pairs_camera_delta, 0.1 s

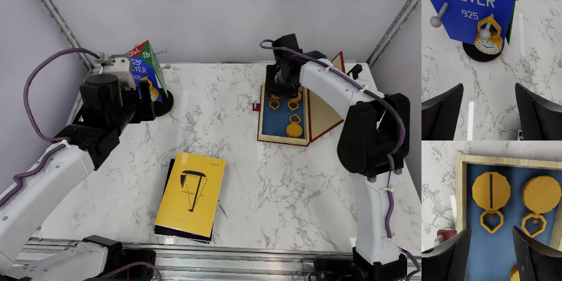R 230 -155 813, 9 -5 99, 100 5 -9, 52. L -196 -101 642, 4 -55 83, 100 -2 -6, 66. Camera 704, -5 -48 -87

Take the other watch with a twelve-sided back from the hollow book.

R: position x=+0 y=+0 z=+0 rotation rx=+0.1 ry=-0.1 rz=+0.0 grip=-1 | L: position x=-2 y=+11 z=-1 rotation rx=-0.8 ry=-0.7 rz=-0.5 grip=+1
